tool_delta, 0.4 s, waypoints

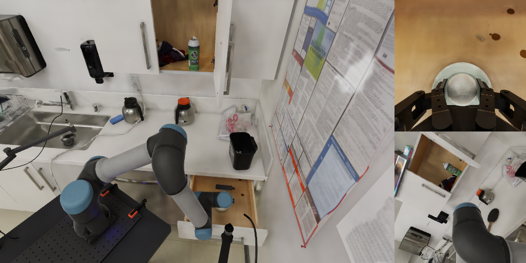R 148 1123 694, 5 85 52, 99 0 -10, 42. Camera 1001, 0 64 77, 100 0 0

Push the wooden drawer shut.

R494502490500500500526
